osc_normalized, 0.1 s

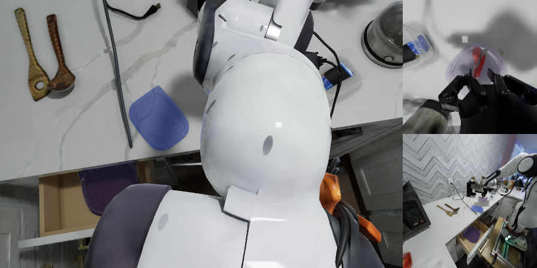R 476 -263 53, 7 1 -100, 11 99 2, 49. Camera 136 -28 763, 26 -7 -96, -26 -96 0

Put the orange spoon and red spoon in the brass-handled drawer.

[0.000, 0.001, -0.016, 0.000, 0.000, 0.000, -0.09]
